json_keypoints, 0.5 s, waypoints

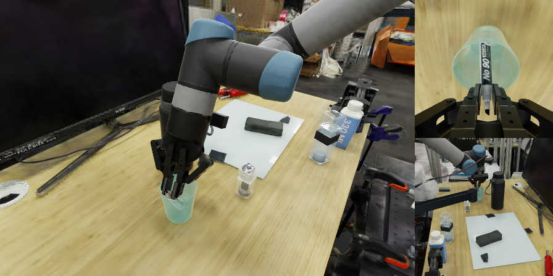R 541 326 102, 0 41 -91, -100 -8 -3, 14. Camera 303 581 450, 45 -70 -56, -83 -56 4
{"arm": {"points": [541.2, 276.7, 211.1, 557.8, 327.3, 102.2, 523.7, 324.4, 101.0]}}

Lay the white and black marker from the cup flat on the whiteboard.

{"arm": {"points": [551.7, 312.4, 316.9, 561.3, 362.4, 207.7, 541.2, 360.7, 207.0]}}
